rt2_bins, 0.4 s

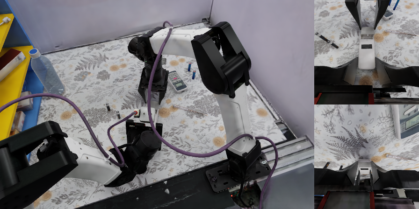R 334 -130 37, 2 -2 -100, -44 -90 1, 46. L 223 -74 22, 84 -39 -37, -42 -91 1, 55. Camera -137 3 702, 55 -17 -82, -31 -95 0

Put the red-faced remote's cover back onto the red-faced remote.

0 128 128 120 129 128 128 137 128 128 128 128 128 128 134
